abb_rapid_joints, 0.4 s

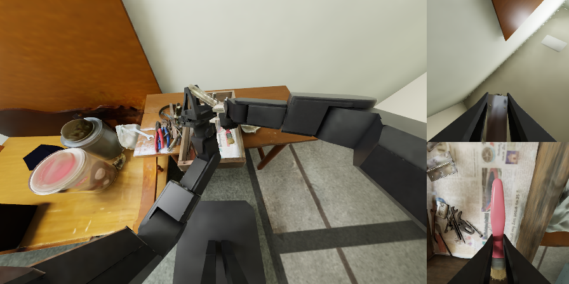R joints -61 16 90 -82 -86 -56 55, 586 -45 86, 15 7 -99, 16 -99 -5, 17. L joints 9 4 -30 86 118 -64 1, 510 86 360, 52 19 83, -71 64 29, 30. Torso joints 20. Base. Camera 214 27 574, 51 0 -86, -1 -100 -1
T_ROB_R: MoveAbsJ [-60.8,16.5,89.7,-81.9,-86.1,-56.1,55.4], vmax, fine, tool0;
T_ROB_R: g_MoveTo 16.8;
T_ROB_L: MoveAbsJ [9.1,4.4,-29.6,86.0,118.0,-64.1,0.8], vmax, fine, tool0;
T_ROB_L: g_MoveTo 30.4;
Set_torso [20.0];
Set_base [0.0,0.0,0.0];

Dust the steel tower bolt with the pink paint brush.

T_ROB_R: MoveAbsJ [-68.5,20.0,88.2,-93.5,-86.1,-56.2,59.6], vmax, fine, tool0;
T_ROB_R: g_MoveTo 0.0;
T_ROB_L: g_MoveTo 0.0;
Set_base [-0.1,-0.1,0.0];
